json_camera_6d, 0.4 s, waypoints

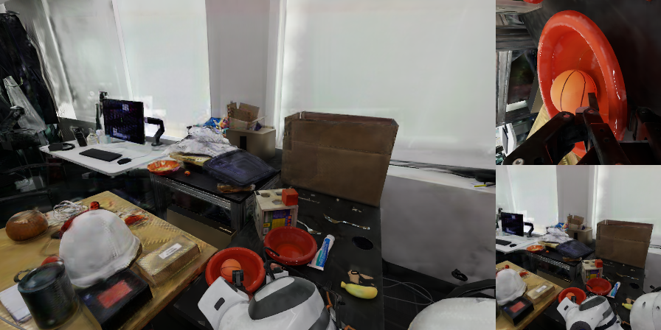R -28 337 579, -9 23 97, 5 97 -23, 28. Camera 564, 1 -93 -36
{"arm": {"position": [-0.028, 0.337, 0.579], "rotation": [0.995, -0.032, 0.095, 0.053, 0.973, -0.226], "gripper": 0.028}}

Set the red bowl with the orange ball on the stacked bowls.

{"arm": {"position": [-0.028, 0.343, 0.580], "rotation": [0.996, -0.025, 0.087, 0.046, 0.966, -0.254], "gripper": 0.028}}
